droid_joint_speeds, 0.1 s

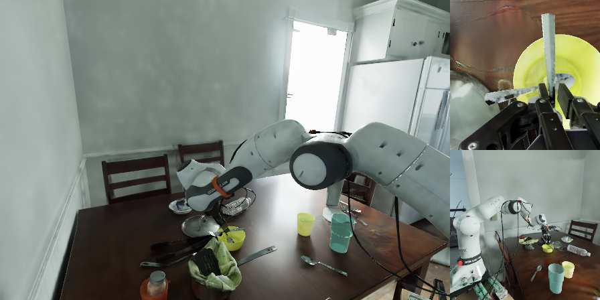R joints -2 61 -1 -63 -27 108 -50, 698 -137 71, -24 -45 -86, -88 48 0, 19. Camera 190 546 622, 59 -77 -24, -79 -61 3

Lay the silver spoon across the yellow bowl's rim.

[0.02, -0.19, 0.02, -0.07, 0.05, -0.10, 0.02, 0.76]
